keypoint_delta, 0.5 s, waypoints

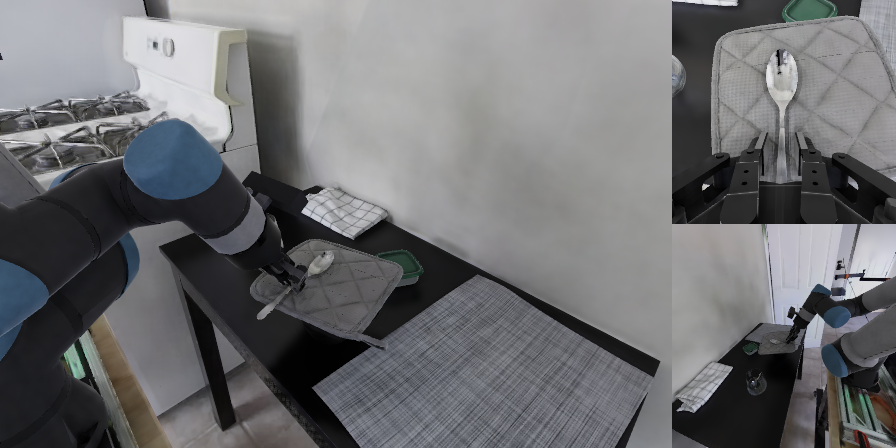R -70 381 445, 30 86 40, 79 1 -61, 24. Camera 527, 0 53 85, 100 -1 0

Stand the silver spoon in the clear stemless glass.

R500504501518501484481500513
